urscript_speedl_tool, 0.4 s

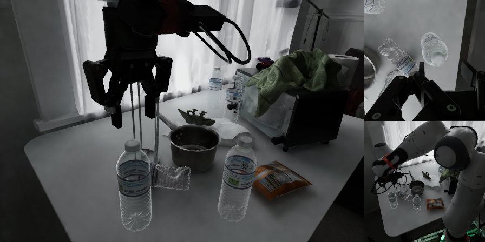R -73 163 347, -2 100 -2, -72 -3 -69, 60. Camera 412, 2 43 90, 100 -4 0

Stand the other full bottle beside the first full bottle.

speedl(in_tool([0.001, -0.001, 0.000, 0.01, -0.01, 0.00]), a=5)
rq_move(79)
